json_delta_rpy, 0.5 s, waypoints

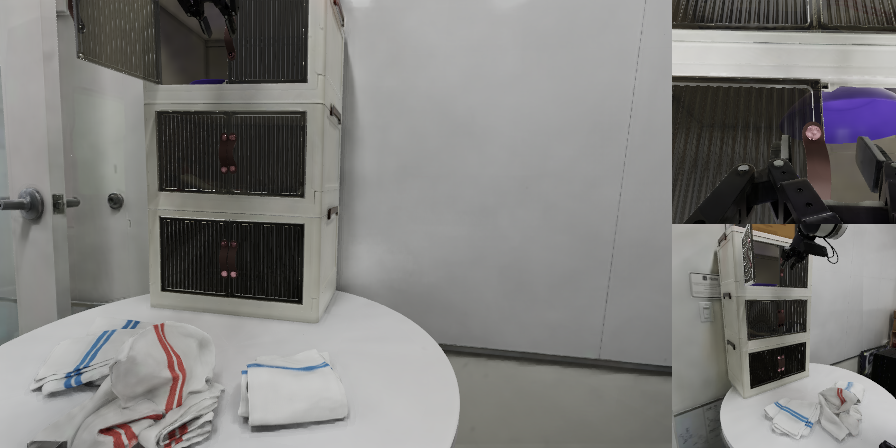R 760 31 672, 77 1 -64, -1 100 0, 51. Camera 47 -354 347, 98 16 -12, 16 -99 3

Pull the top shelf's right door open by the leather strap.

{"arm": {"position": {"x": 40.8, "y": 0.8, "z": 0.1}, "rotation": {"roll": -0.2, "pitch": -0.1, "yaw": 0.2}}}
